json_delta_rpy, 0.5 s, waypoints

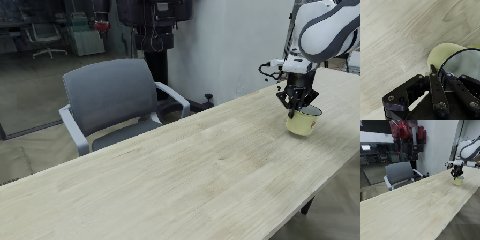R 572 -309 81, -4 -4 -100, -58 -81 6, 9. Camera 289 396 448, 69 -52 -50, -61 -79 -2

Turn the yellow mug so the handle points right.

{"arm": {"position": {"x": 10.3, "y": -2.9, "z": -14.8}, "rotation": {"roll": -5.0, "pitch": 3.1, "yaw": 4.7}, "grip": 0.00}}
